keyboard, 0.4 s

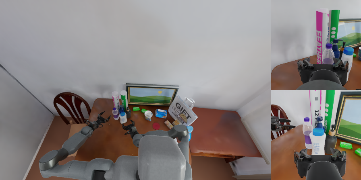R -62 1191 521, -39 53 75, 89 0 46, 88. L -267 1164 599, 47 30 83, 87 0 -49, 89. Camera 1366, 2 78 63, 100 -3 0

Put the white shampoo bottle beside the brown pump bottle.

esc
